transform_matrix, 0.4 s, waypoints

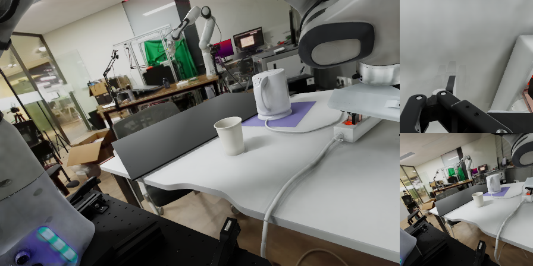R 588 -452 28, 42 2 -91, 34 92 18, 88. Camera 1 -415 307, 70 63 -34, 56 -78 -29
matrix: -0.842 0.341 0.419 0.588 0.385 0.923 0.022 -0.452 -0.379 0.180 -0.908 0.028; gripper: 0.088

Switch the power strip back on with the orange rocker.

matrix: -0.842 0.402 0.359 0.583 0.392 0.914 -0.103 -0.449 -0.370 0.054 -0.927 0.049; gripper: 0.089
